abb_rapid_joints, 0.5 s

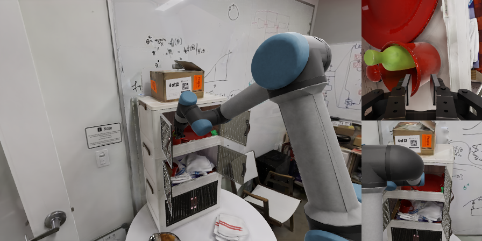R joints -177 -64 100 -161 -99 102, 718 138 640, 58 -12 -81, -79 17 -59, 24. Camera -61 584 1008, 81 -49 -30, -52 -85 -2
MoveAbsJ [-176.6,-64.2,100.2,-161.1,-99.0,102.2], vmax, fine, tool0;
g_MoveTo 24.1;

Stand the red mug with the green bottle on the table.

MoveAbsJ [-177.2,-61.6,99.1,-162.5,-98.8,102.1], vmax, fine, tool0;
g_MoveTo 7.2;
